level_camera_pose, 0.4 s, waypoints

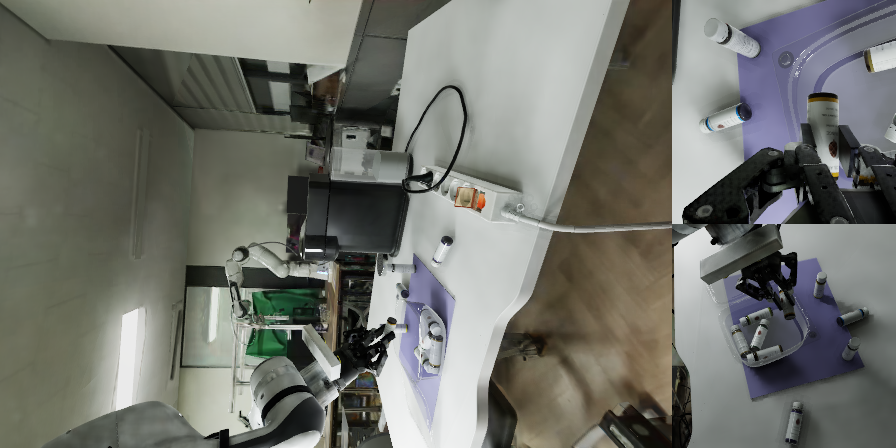R -805 215 107, -1 83 56, 59 46 -66, 23. Camera 308, -89 10 43, 11 99 0
R299554277499583556559546434023

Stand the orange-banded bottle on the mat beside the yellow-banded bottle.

R282546272486573567497567426000
